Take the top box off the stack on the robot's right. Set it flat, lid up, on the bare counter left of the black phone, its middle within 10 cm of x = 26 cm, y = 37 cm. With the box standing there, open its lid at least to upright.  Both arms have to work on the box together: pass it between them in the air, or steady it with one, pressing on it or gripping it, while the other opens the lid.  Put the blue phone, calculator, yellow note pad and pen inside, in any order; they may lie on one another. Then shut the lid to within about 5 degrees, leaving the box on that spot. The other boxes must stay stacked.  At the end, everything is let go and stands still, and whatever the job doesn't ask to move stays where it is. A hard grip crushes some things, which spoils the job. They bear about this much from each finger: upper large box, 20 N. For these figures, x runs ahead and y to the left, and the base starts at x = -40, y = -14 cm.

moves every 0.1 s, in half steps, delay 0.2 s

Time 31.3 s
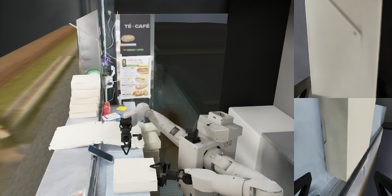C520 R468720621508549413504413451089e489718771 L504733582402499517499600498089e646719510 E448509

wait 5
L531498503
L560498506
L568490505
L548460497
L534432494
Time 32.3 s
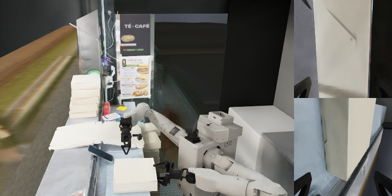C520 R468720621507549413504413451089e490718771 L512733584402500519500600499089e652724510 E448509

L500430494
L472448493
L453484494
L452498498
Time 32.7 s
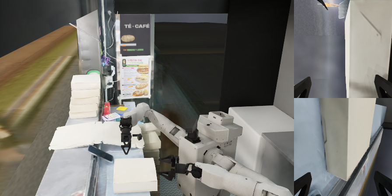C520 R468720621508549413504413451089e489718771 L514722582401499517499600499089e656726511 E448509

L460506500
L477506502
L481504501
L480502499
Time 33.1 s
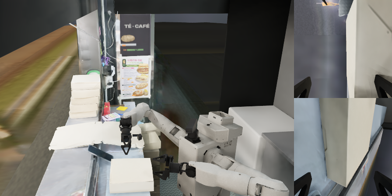C520 R468720621508549413504413451089e489718771 L506722582401500517500600498089e650718511 E448509

L480502497
L481502501
L483502500
L483502500e482498496
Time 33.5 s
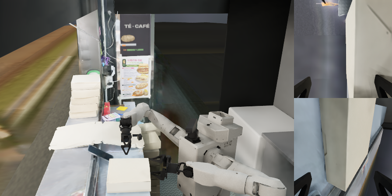C520 R468720621508549413504413451089e489718771 L503722581401500517500600498089e646715511 E448509

L485502499e482500496
L488506496
L493508498
L498504501
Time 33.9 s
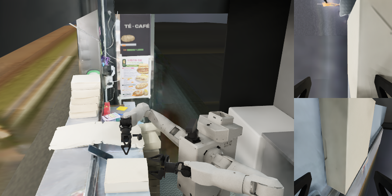C520 R468720621508549413504413451089e489718771 L501721581402500517499600498089e644714511 E448509

hold
hold
R499514479 L529500504503498501500
R500526460 L558500508
R502526461 L555496505
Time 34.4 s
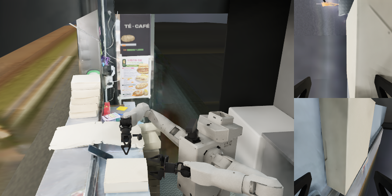C520 R468720620508548413504412452089e489717769 L501722582402500518499600498089e645715511 E448509

R501536457 L529486502507496502500
R500536449 L512486504509494501500
R500536453 L504490511511494500500
R506532464 L499488515511494500500
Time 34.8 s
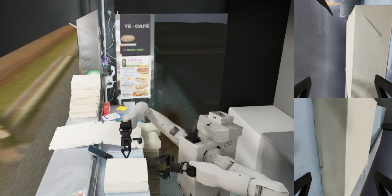C520 R468724612508548412505412453089e486713765 L509721582401499515500600504089e650719511 E448509

R501516470 L495492515512494498500
R500510472 L495494515512494498500
R500506470 L495494515510494498500
R503506467 L495494515510494498500
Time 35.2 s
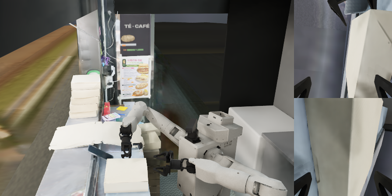C520 R469729605508549413504413452089e483709758 L508717585400497509499599514089e646715511 E448509

R501494478e499472481 L495494515512494498500
R501482491e505474492 L495492515512494498500
R499470498 L495494515510494498500
R501460497 L496494512510494498500
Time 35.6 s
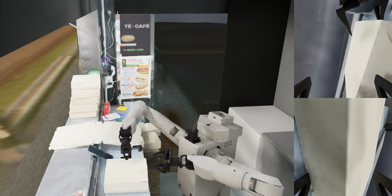C520 R469730601508550414504414450089e483706755 L507715587400497505498598522089e641711511 E448509

R499470498 L496494512512494498500
R501474497 L494492513513492500500e476462511
R502472495 L495494515510492498500e475456514
R502470495 L496490518507494497500
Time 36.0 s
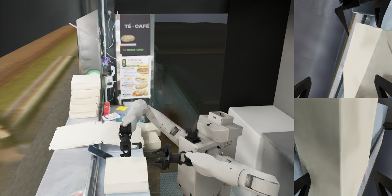C520 R468724601508549413504413451089e483703755 L507713589400497500497595531089e636707512 E448509

R502470495 L496480517509496501500
R502472495 L494490513511494500500
R502470493 L493494511513492500500e478462517
R502470493 L494496513512494498500e480454520
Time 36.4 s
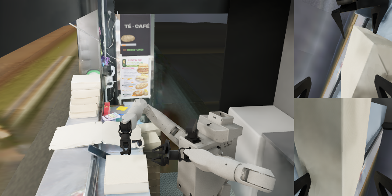C520 R468718600508549413504413451089e484701754 L506710593400497495495592538089e631700514 E448509

R502470493 L499490513
R502472493 L499486509
R503472490 L500496500
R503472490 Le509480512
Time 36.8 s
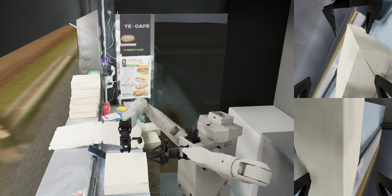C520 R468713599508549413504413451089e484699752 L506710595400499492496591542089e629695517 E448509

R504472488 Le511476513
R502470489 L501490504
R502470489 L500492504
R502472489 L499506496
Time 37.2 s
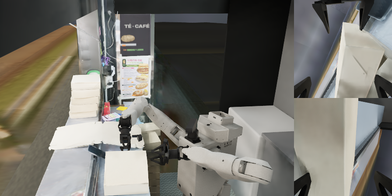C520 R468707597508549413504413451089e485696750 L506709595400498492495591542089e630693518 E448509

R504474488 L499508496e509480512
R503478490 Le509476514
R504482492 L501492504
R502488495 L501494502
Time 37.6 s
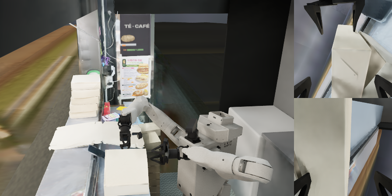C520 R468703596508549413504413451089e485694748 L505711594400500492496591542089e630692518 E448509

R502490495 L499504496
R502488493 L499506496
R503484490 Le509482512
R504484492 Le509482512
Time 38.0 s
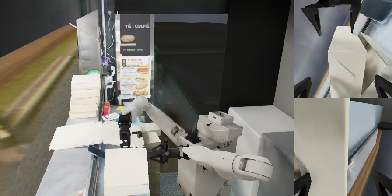C520 R468701595508549413504413451089e485692747 L505710594400499492496591542089e631690520 E448509

R504490494 L501494502
R501496497 L501496502
L499506498
L499506498
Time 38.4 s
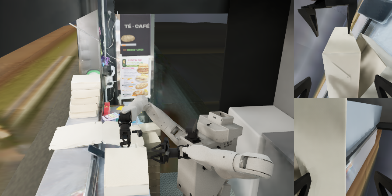C520 R469699594508549413504413451089e485691746 L506709595400498492495591542089e632688521 E448509

hold
hold
hold
hold
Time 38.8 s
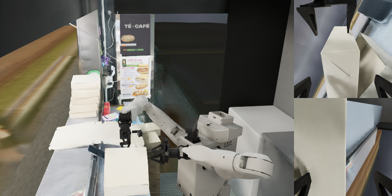C520 R469699594508549413504413451089e485691746 L505710594400499492496591542089e631688521 E448509

L479498495500500500495
L460498491502500499495
L455498489502500499495
L473504495
L480504497
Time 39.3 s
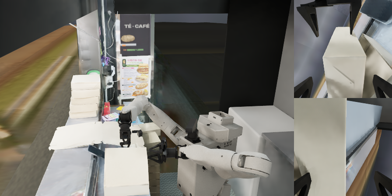C520 R469699594508549413504413451089e485691746 L500708593400498492494590543084e629687521 E448509

L477502496
L478504498
L481502494
L484502497502500499500
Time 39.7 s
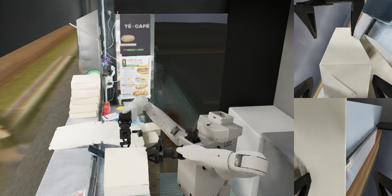C520 R469699594508549413504413451089e485691746 L496708592400498492494590543083e625686522 E448509

L484502497
L484504497
L486502497
L490502497
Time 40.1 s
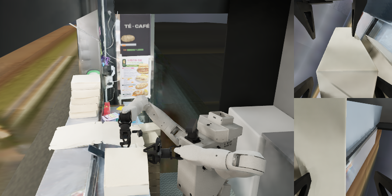C520 R469699594508549413504413451089e485691746 L493708592400498492495590544083e623685522 E448509

L496502500
hold
hold
hold
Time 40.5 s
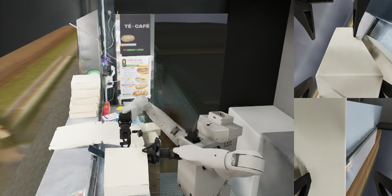C520 R469699594508549413504413451089e485691746 L492708591400498492494590544083e622685522 E448509

L500502500501502497495
L500502500502502499495
L499498498501500502495
L500502500500500500495
L500500500500500500495
L500500500500500500495
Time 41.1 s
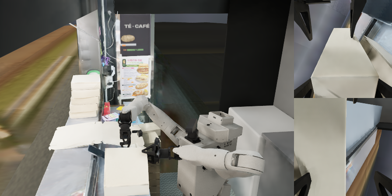C520 R469699594508549413504413451089e485691746 L492709592400499493496590544074e622685522 E448509

L500500500500500500495
L500500500500500500495
L500500500500500500495
L500502500500500500495
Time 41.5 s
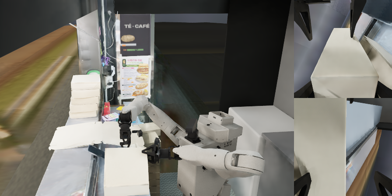C520 R469699594508549413504413451089e485691746 L492709592400499493496590544067e622685522 E448509

L500500500500500500495
L500500500500500500495
L500500500500500500495
L500500500500500500495
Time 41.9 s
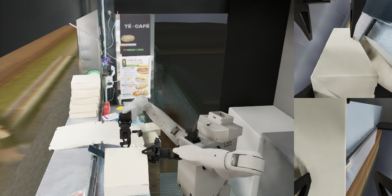C520 R469699594508549413504413451089e485691746 L492709592400499493496590544058e622685522 E448509

L500500500500500500495
hold
hold
hold
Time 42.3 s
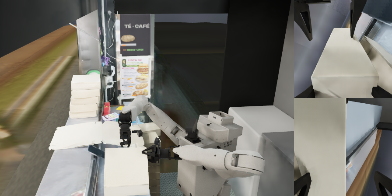C520 R469699594508549413504413451089e485691746 L492709592400499493496590544055e622685522 E448509

L500500500500500500508
hold
hold
hold
hold
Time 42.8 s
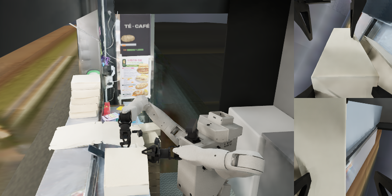C520 R469699594508549413504413451089e486692747 L492709592400499493496590544055e622685522 E448509

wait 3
R499500530502502499500
R497498561
R494490577502502499500
R493484579508506499500
R500480575515508499500
R509478554511506500500
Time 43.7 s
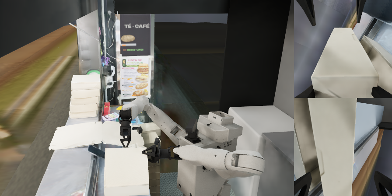C520 R467698608506554416502416446089e488695755 L492709592400499493496590544055e622685522 E448509

R511466553517510500500 L500476489515500501500
R513464563528514500500 L502452478530500502500
R514456565530514502500 L502438465537498503500
R514448561526516501500 L503444461536498504500
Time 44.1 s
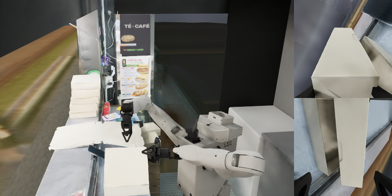C520 R470696619502567426498426433089e492694759 L492705590400499493495585552055e624687521 E448509

R509468537517512500500 L501466474522500502500e516526486
R506476538513514500500 L502468471522500502500e518530485
R504482556518520496500 L503460463531500503500
R502486568515526494500 L503452452537498503500
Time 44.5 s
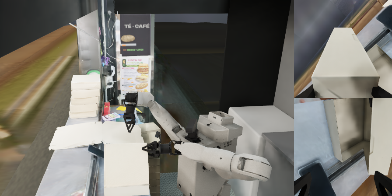C520 R472687629495576436493435424089e497689761 L492696585400499492494574567055e630692519 E448509

R502480568509528495500 L503452445537498503500
R501490572502530495500 L503454445537500503500
R495504572498532494500 L504458443538500505500
R495514572495534491500 L506464440538498505500
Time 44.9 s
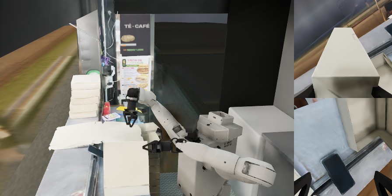C520 R472685642487582444474443422089e501690766 L493687576400500492493553584055e634697516 E448509

R491514574491538493500 L505468438536498504500
R493514573491538493500 L504472437537500501500
R497512573491536493500e522552549 L505476434537500503500
R495512572491536493500e521552546 L507480431537498503500
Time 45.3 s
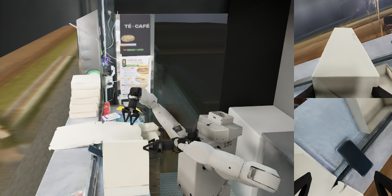C520 R469688656477581446452442434089e504699775 L494680565400500491492529595055e639703514 E448509

R494512577492540495500 L507484431537498503500
R501510577490540495500 L505490432537500503500
R497510573487536494500 L504494430537500503500
R496514570489534493500 L506500430537500503500
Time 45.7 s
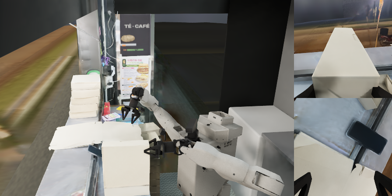C520 R467691673465579450432442456089e506712783 L495676550400500491491500600055e643709512 E448509

R493514569489536493500e506562523 L506504430537500503500
R495516568489536493500e508558523 L506510430537498503500
R497512578489542493500e538538535 L504512430537500501500
R496510593486550492500e557534545 L502510459522500501500
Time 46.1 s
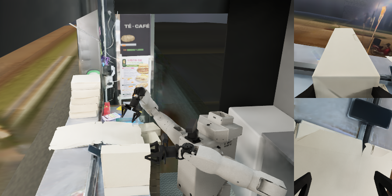C520 R465695682460579454422444470089e506721787 L496675539400500491491477597055e646714511 E448509

R494516611486560490500e584528559 L500506483507500502500
R489524632482572487500e626510575
R488526652480582486500e713456592
R490522645481576488500e714448589
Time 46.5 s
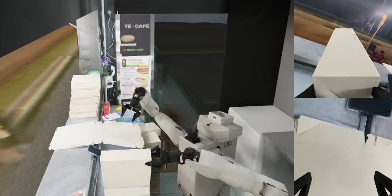C520 R465696686458579456420445478089e510722790 L496676532400500491491467594055e648717511 E448509

R487528667478588487500e766424591
R488526662478582487500e759428583
R490524657479576489500e749434572
R491520648479568491500e732442561
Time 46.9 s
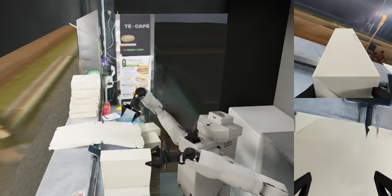C520 R464697690454580461417446488089e519716793 L496676532400499491491467594055e648717511 E448509

R490522664479574491500e743440553
R494518645482564492500e717444539
R494520651482568492500e722436522
R493524654481570490500e729420503
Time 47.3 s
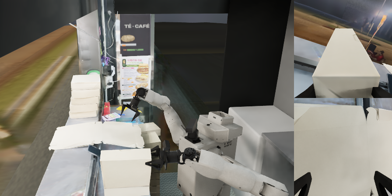C520 R462699699450580466414449506089e537709798 L496676532400499491491467594055e648717511 E448509

R494526656481574490500e730404481
R493528660482578487500e727392461
R493530665482582487500e721382440
R495524643486570490500e692388436
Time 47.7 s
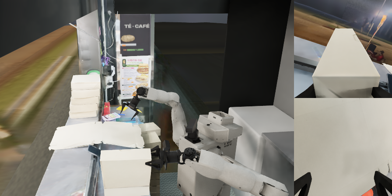C520 R461701712447580472416453526089e557701799 L496676532400499491491467594055e648717511 E448509

R495524647485574488500e674394427
R494526651485576488500e660388415
R493526654487578488500e643384402
R494524656487580488500e624382392
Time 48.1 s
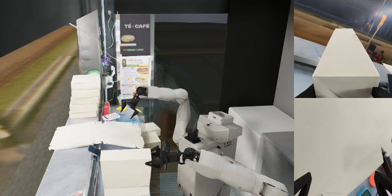C520 R460704724445581480422459547089e574690794 L496676532400499491491467594055e648717511 E448509

R495522653487580488500e603382387
R495522649489578487500e580386383
R496522644489574487500e557390383
R497520636491570488500e533398388
